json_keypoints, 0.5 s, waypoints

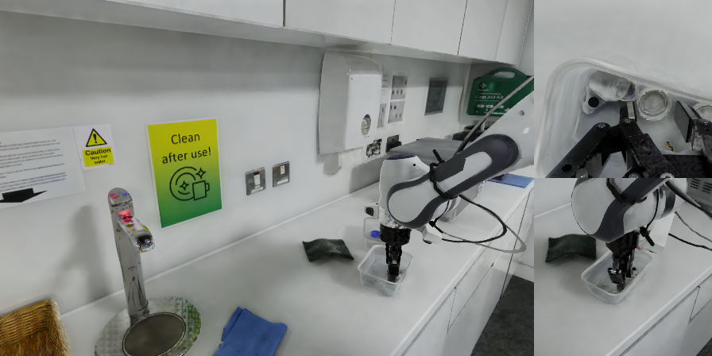R 489 -50 15, -4 -3 -100, -54 84 0, 43. Camera 143 647 523, 76 -58 -30, -61 -79 -1
{"arm": {"points": [494.3, -45.4, 134.5, 506.0, -76.0, 14.9, 472.1, -23.1, 14.6]}}

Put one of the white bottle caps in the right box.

{"arm": {"points": [497.4, -45.8, 135.3, 508.8, -75.9, 15.6, 475.3, -23.6, 15.4]}}
